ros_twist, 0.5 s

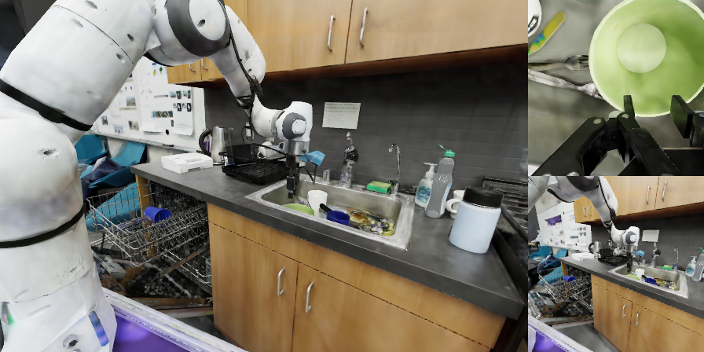R 632 -256 20, -1 3 -100, -100 0 0, 40. Camera -153 -410 319, 91 32 -28, 34 -94 2

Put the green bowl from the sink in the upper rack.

twist: {linear: {x: 0.069, y: -0.023, z: -0.062}, angular: {x: 0.00, y: 0.08, z: 0.00}}
gripper: {position: 0.040}
